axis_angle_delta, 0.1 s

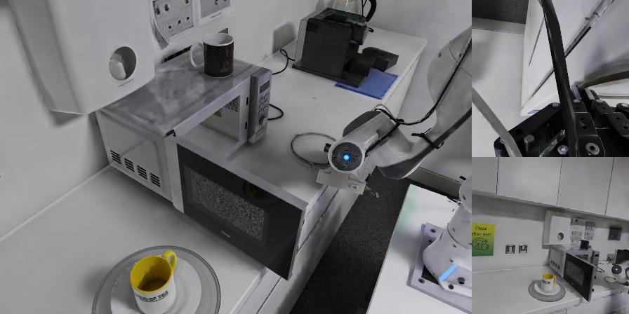R 385 -140 16, 15 -80 -58, 98 18 1, 6. Camera 230 820 745, 39 -66 -65, -85 -52 2

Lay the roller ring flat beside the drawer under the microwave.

position: 1.8 0.3 0.4; rotation: -0.66 0.11 0.74 2.0; gripper: 0.0
